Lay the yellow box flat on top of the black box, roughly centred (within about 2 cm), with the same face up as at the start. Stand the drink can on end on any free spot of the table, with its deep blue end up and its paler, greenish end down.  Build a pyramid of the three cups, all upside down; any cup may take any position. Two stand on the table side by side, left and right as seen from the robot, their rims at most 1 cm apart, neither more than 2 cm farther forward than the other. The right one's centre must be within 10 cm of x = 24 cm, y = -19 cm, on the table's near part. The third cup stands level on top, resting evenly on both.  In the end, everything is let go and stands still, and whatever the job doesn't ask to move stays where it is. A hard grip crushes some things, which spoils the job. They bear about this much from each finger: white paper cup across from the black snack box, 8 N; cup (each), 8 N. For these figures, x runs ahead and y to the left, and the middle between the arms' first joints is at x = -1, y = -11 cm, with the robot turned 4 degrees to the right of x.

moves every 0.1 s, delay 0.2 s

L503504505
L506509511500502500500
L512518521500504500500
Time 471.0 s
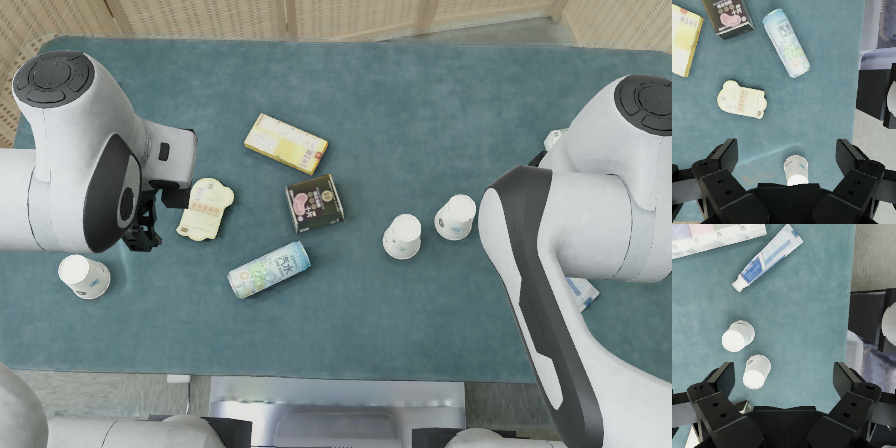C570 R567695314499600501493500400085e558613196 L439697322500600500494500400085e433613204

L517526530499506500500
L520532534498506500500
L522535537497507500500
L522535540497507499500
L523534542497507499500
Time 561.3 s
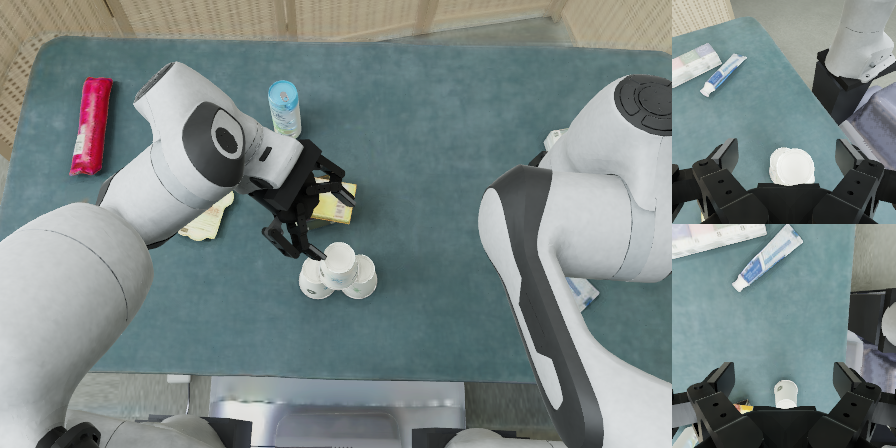C570 R567695314499600500493500400085e558613196 L502710318564570468452504413084e437605238

L493501496497501503500
L496500498
hold
hold
L502499501
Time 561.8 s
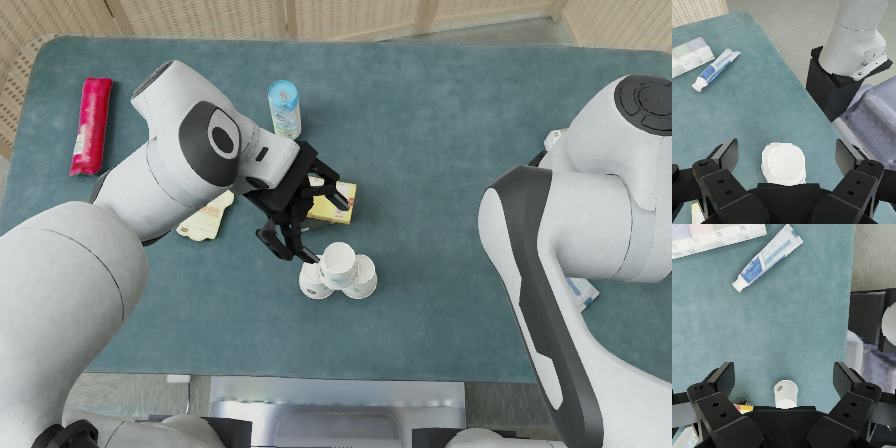C570 R567695314499600500493500400085e558613196 L500711317562571466451500413084e437605238

L502500500
L502501500
hold
hold
hold
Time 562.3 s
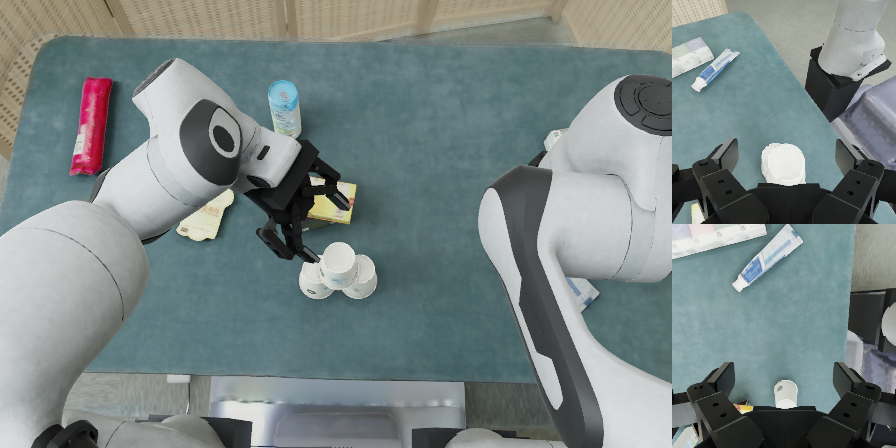C570 R567695314499600500493500400085e558613196 L500710317561571465451500413084e437605238

hold
hold
hold
hold
hold
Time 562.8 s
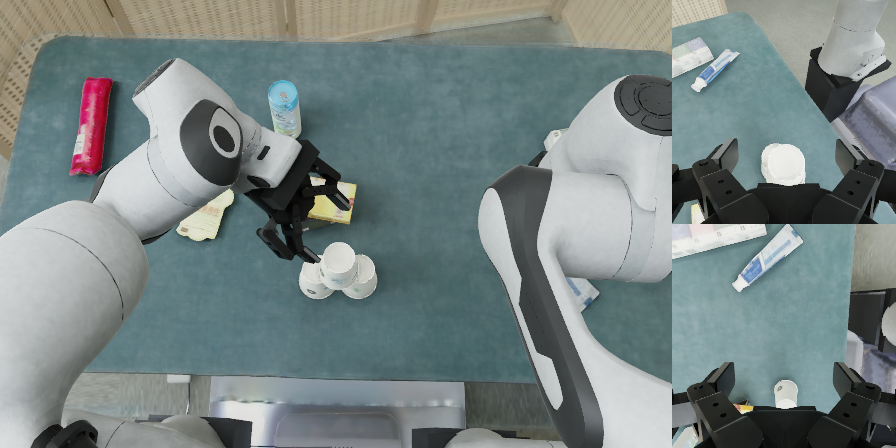C570 R567695314499600500493500400085e558613196 L500710317561571465451500413084e437605238

hold
hold
hold
hold
hold
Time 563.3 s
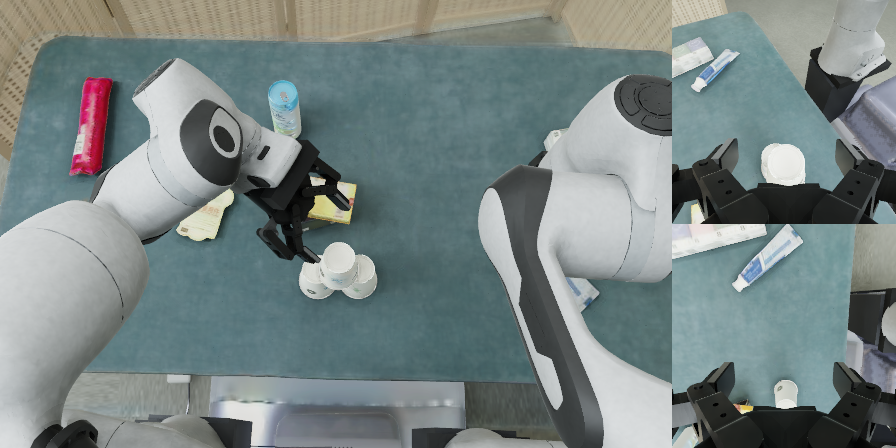C570 R567695314499600500493500400085e558613196 L500710317561571465451500413084e437605238

hold
hold
hold
hold
hold
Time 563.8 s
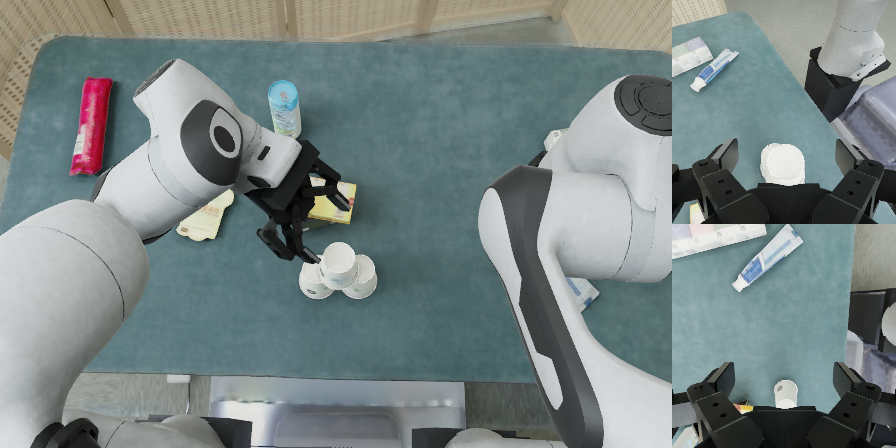C570 R567695314499600500493500400085e558613196 L500711317561571465451499413084e437605239

done
